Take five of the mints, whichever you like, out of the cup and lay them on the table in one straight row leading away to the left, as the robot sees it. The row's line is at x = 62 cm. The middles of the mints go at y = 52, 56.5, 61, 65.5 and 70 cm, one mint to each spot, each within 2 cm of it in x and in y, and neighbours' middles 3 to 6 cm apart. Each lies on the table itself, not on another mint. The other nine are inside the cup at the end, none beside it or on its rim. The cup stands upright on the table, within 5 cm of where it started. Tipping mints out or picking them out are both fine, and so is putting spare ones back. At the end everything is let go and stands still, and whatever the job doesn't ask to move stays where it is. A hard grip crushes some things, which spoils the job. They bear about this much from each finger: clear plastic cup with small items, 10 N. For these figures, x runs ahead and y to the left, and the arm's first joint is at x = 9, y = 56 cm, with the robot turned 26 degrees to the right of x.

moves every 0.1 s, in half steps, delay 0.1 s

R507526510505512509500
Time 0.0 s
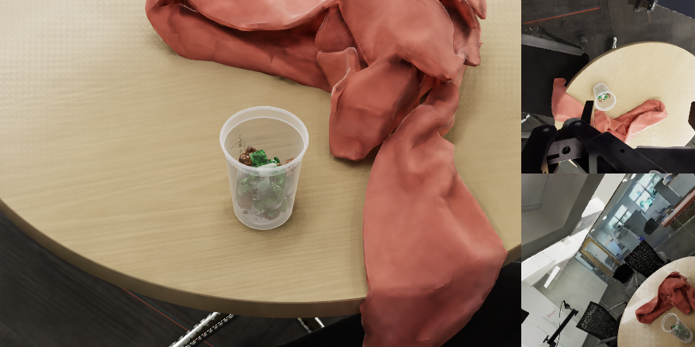C549 R458543337496596527433477571088e346482288

R515552521510524520500
R523576531515534528500
R532588535515538533500
R534592536516540535500
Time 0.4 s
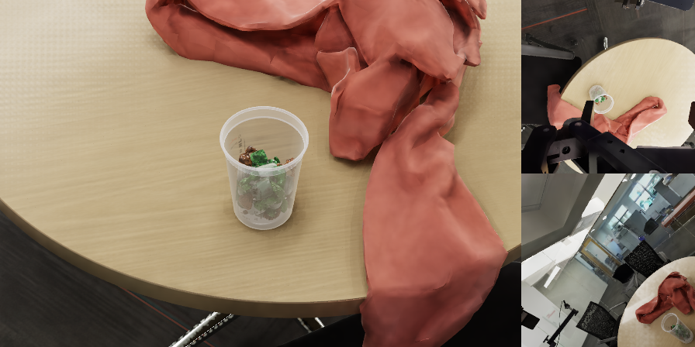C549 R459551341489594533445467577088e350480290

R537592537516542535500
R537590537516542535500
R535588538516542535500
R535588538514542536500
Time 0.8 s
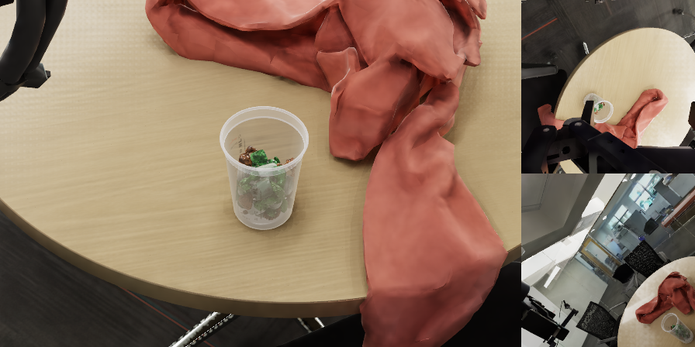C549 R464567346480587546471450582088e364474296

R535588538514542536500
R536588540513540534500
R537590537513540534500
R537590537513540534500
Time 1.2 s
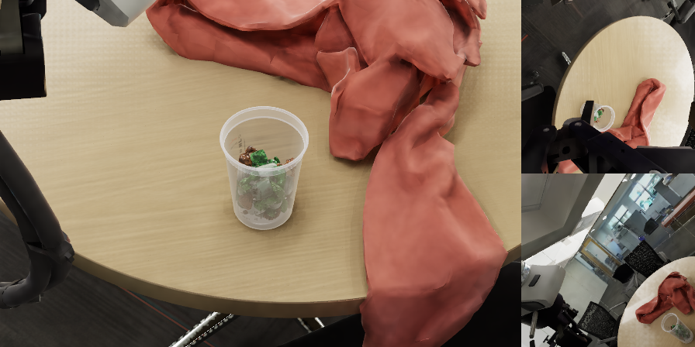C549 R467577351476579556494441581088e376471301

R538590535514540536500
R540592534513540534500
R543592532512538532500
R548592532512536532500
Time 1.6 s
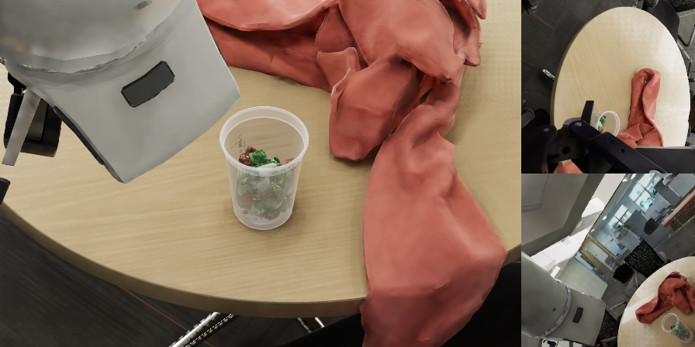C549 R470590357476569568523436573088e392470309

R548594532512534532500
R546594533512534532500
R545594531514534531500
R545594531514534531500
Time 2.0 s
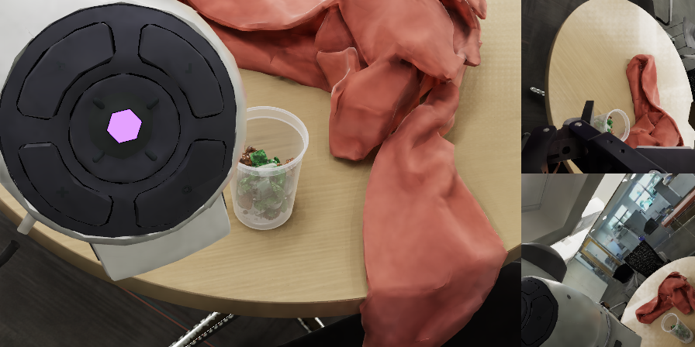C549 R474603362480560577548437561088e408474321

R544594534516532530500
R544594534516532532500
R544596534516534532500
R543596532517534534500
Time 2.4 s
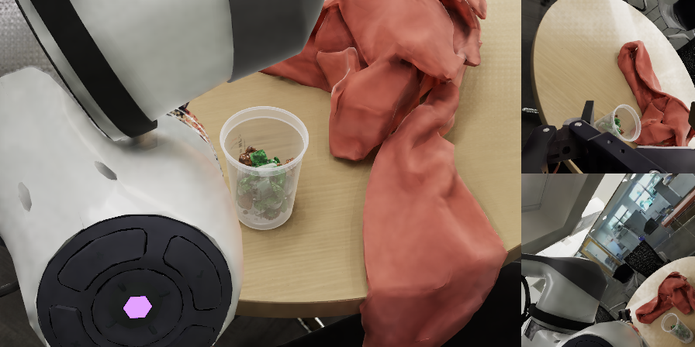C549 R479618368487550585570444544088e425484332

R542594534517536534500
R543592536518536536500
R543590536518538536500
R544588538519538537500
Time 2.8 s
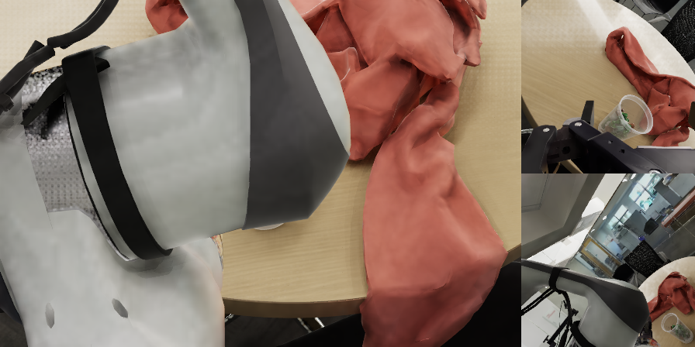C549 R483630372496543590583452527088e436495337

R543588536521538536500
R544586538521538536500
R544586538521540536500
R542586539521540536500
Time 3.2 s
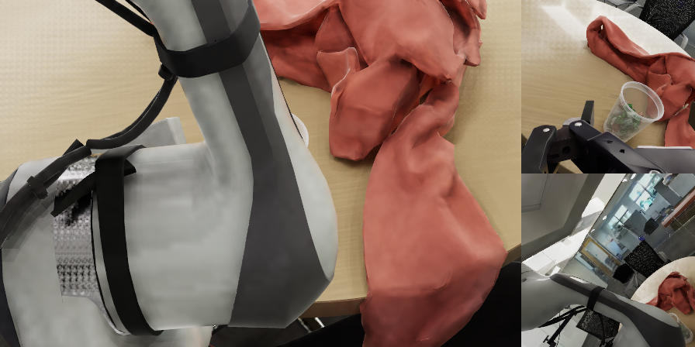C549 R487643377507536593594466506088e446507339

R542586539521540536500
R541584540523538536500
R542584542523540536500
R542584542523540536500
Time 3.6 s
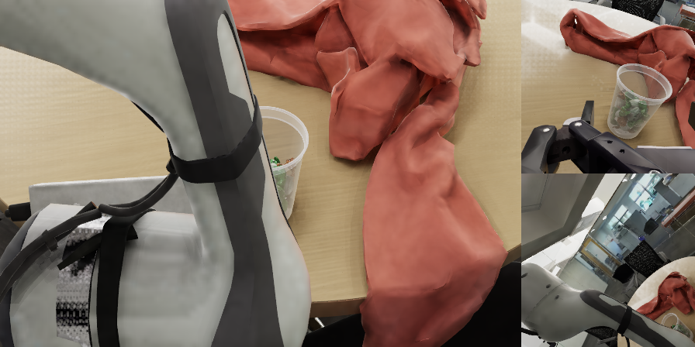C549 R491656383520531593597482485088e452519340

R539580541522538534500
R533560530517528525500
R532550527513518516500
R531542525509512509500
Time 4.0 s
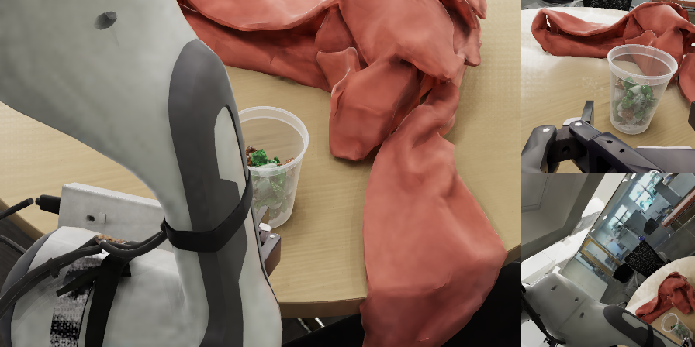C549 R493667388530528591595496470088e456530340

R531536525506508508500
R527532522505506506500
R523530519503504505500
R522528516503504505500
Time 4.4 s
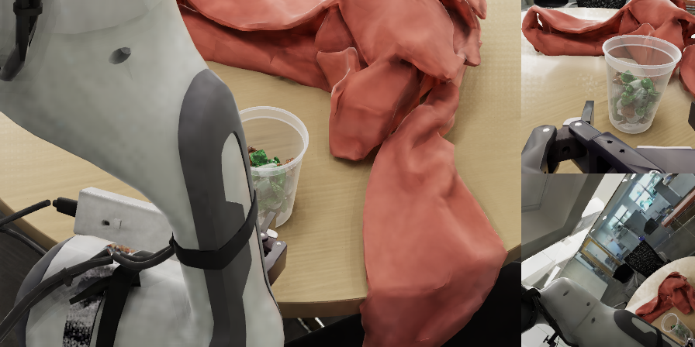C549 R495672391531526591595498468088e457535341

R520524512502504504500
R518524513502504504500
R518522513502504504500
R518522513502504504500
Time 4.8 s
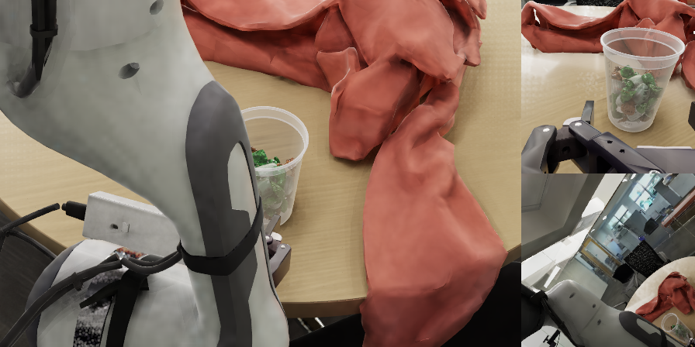C549 R496674393532526591595499468088e458538341

R516516510502504504500
R515512508502504504500
R513508504502504504500
R513506504502504504500
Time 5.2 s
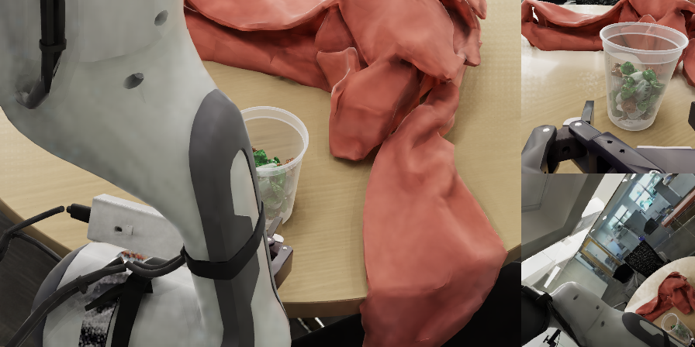C549 R496676393532526591595499468088e458540341

R512504505502504504500
R512502505502504504500
R511502503
R507502501
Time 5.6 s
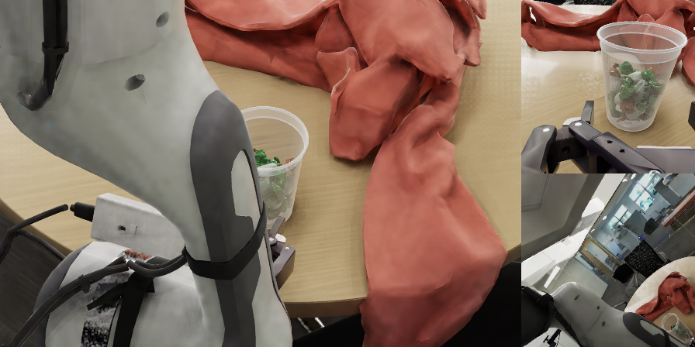C549 R497676394532526591594500466088e458541341

R504502498
hold
hold
hold
